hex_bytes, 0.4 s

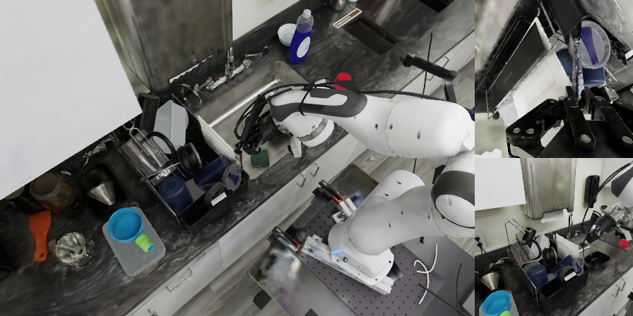R 4 956 523, -70 70 -13, -14 -31 -94, 20. Camera 1367, 0 89 45, 100 0 0

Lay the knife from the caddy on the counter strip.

5658075BD800800800FEA
